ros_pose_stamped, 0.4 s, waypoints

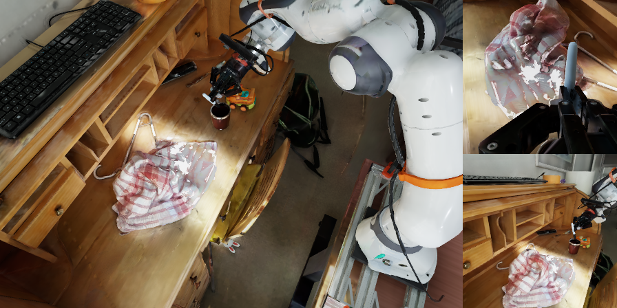R 644 -140 356, 28 84 -47, 95 -30 4, 11. Camera 276 424 1113, 24 -46 -86, -88 -47 0
pose: {position: {x: 0.6443, y: -0.1395, z: 0.3560}, orientation: {x: -0.685, y: -0.514, z: -0.426, w: 0.291}}
gripper: {position: 0.0107}

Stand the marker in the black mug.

pose: {position: {x: 0.6409, y: -0.1557, z: 0.3590}, orientation: {x: -0.658, y: -0.480, z: -0.468, w: 0.342}}
gripper: {position: 0.0000}
